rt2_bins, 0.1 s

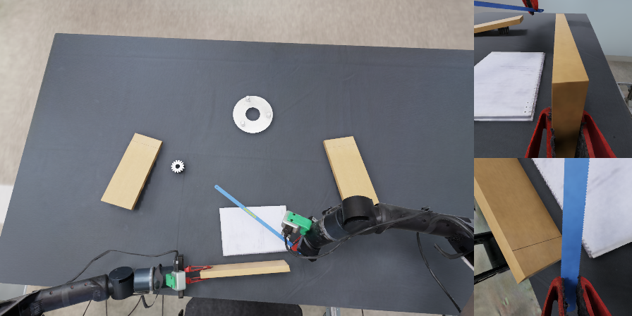R 246 -158 109, -33 44 -83, 72 -45 -53, 12. L 175 90 53, 7 -98 -16, -100 -7 -1, 16. Camera 310 -7 872, 24 1 -97, -1 -100 -1

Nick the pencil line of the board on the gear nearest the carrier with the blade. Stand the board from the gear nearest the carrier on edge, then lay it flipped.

0 131 127 125 124 122 134 255 128 128 128 128 128 128 255
